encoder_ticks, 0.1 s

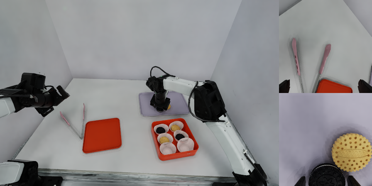R joints 36 146 127 -64 14 60, 445 -129 19, 24 -12 -96, -42 -91 1, 59. L joints -5 62 46 -30 -2 -46, 314 389 182, 69 0 -72, 49 -73 47, 96. Camera -167 -9 655, 76 1 -64, 3 -100 1
2453,3705,3490,1324,2211,2726,59,1997,2750,2567,1705,2020,1520,96

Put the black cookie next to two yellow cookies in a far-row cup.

2452,3704,3485,1328,2211,2720,30,1997,2750,2567,1705,2020,1520,96
